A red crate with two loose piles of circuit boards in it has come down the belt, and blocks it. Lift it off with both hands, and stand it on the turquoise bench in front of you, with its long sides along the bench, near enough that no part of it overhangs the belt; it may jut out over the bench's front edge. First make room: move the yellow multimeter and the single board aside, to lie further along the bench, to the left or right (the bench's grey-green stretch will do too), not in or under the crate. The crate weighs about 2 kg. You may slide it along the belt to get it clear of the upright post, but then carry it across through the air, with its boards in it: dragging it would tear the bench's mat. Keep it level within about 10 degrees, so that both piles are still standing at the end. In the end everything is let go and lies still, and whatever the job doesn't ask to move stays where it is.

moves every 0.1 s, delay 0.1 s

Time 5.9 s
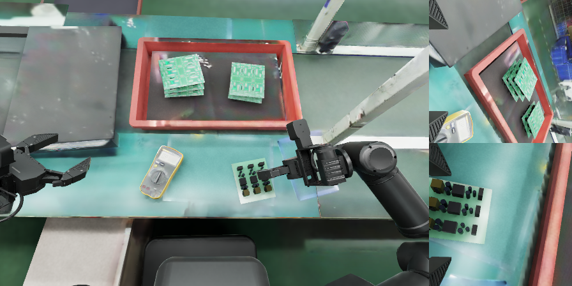C569 R556698300467593515590526535108e628641237 L421664310541562567584503445108e374639190

L547523507489501498500e490473540
L545526503488501499500e493476542
L542529499487500499500e497479542
L540531495486499500500e500483541
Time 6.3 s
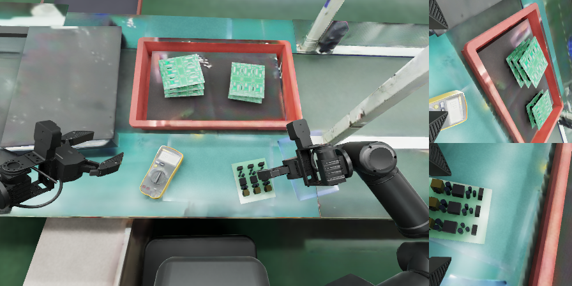C569 R556698300467593515590526535108e628641237 L442674313544571555583491445108e370628209

L536533490486498501500e503486540
L533533486486498502500e505490538
L528533483485498503500e507493537
L525530482486498504500e509495536
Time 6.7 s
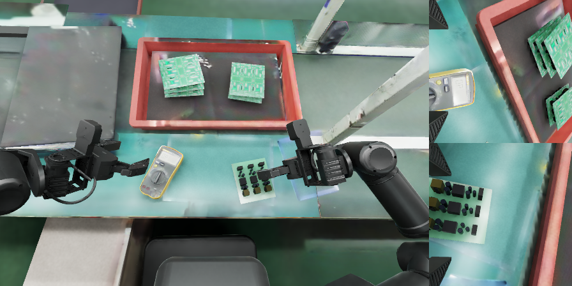C569 R556698300467593515590526535108e628641237 L455685309542580542585482450108e370623223

L520528481487498505500e509497531
L517525481488499505500e509498527
L513521483490499504500e509499523
L510517485492499504500e507500517
